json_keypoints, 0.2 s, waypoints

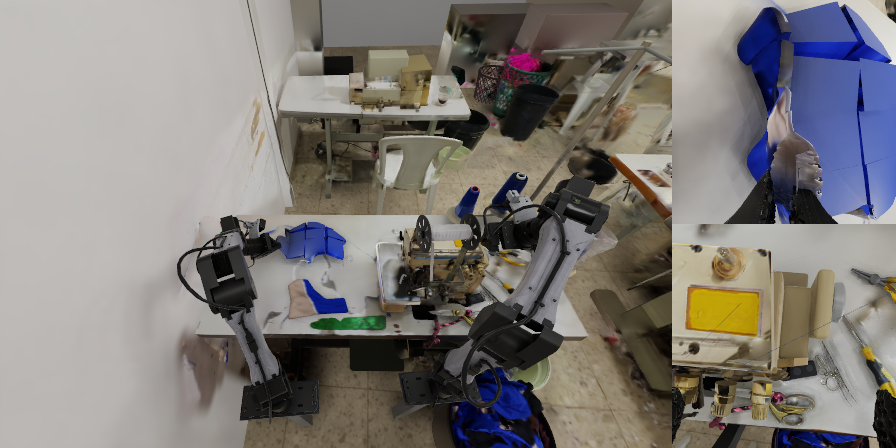R 271 -386 306, 45 1 -89, -2 -100 -2, 94. L 479 249 58, 44 -63 -65, -10 -75 66, 9. Camera -115 58 895, 63 -3 -78, -7 -100 -2
{"right": {"points": [217.1, -387.2, 413.5, 271.9, -329.1, 307.3, 269.4, -443.0, 304.9]}, "left": {"points": [426.7, 324.5, 135.9, 477.5, 238.4, 68.0, 480.4, 260.3, 48.8]}}

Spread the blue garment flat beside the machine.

{"right": {"points": [217.0, -387.1, 413.5, 271.8, -328.9, 307.4, 269.4, -442.9, 304.9]}, "left": {"points": [415.7, 330.2, 129.8, 476.0, 242.4, 73.6, 478.5, 255.8, 59.0]}}
